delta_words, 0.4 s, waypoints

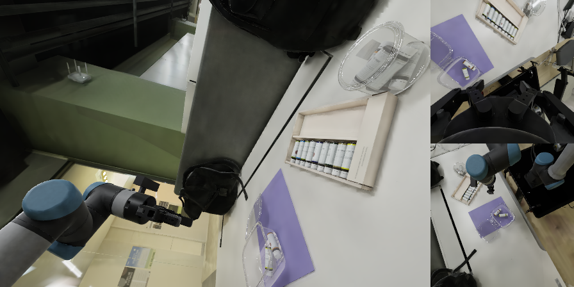R -381 28 304, 23 92 -32, 70 -38 -60, 85. Camera 347, -43 12 89, 27 96 0

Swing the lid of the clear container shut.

R left 126 down 117 away 138 tipnear 12 ccw 25 tipright 25
